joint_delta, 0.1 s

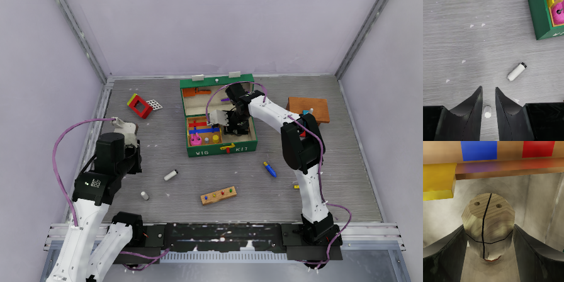R joints 30 128 102 -49 -10 -67, 422 -72 43, 15 29 -95, 98 10 18, 51. L joints -11 38 49 -50 -4 -4, 209 276 213, 76 -6 -64, -8 -100 -1, 14. Camera -159 17 955, 50 2 -87, 0 -100 -2

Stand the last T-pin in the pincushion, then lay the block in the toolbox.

R501504493505503501459 L500500500499500500499
